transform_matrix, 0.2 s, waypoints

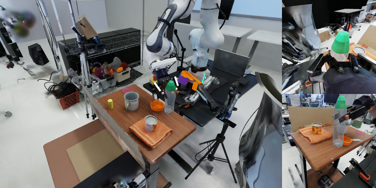R 482 176 166, 20 86 -47, 96 -28 -11, 59. Camera 1000 608 642, -48 -66 -58, -81 59 0
matrix: 0.222 0.955 0.196 0.482 0.431 -0.277 0.859 0.176 0.875 -0.107 -0.473 0.166; gripper: 0.059

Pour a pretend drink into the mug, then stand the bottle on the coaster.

matrix: 0.446 0.891 0.088 0.484 0.447 -0.306 0.841 0.143 0.776 -0.336 -0.534 0.179; gripper: 0.020
